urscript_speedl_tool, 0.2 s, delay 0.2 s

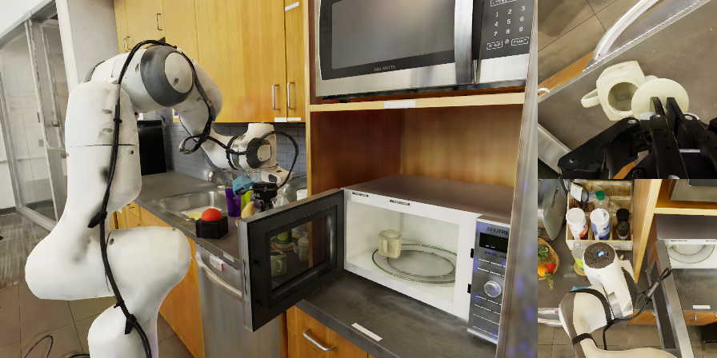R -16 371 1046, 3 100 3, -9 -3 99, 10. Camera 504, -1 19 98, 100 4 0

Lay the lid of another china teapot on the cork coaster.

speedl(in_tool([0.026, 0.079, 0.042, 0.00, 0.00, 0.08]), a=5)
rq_move(254)
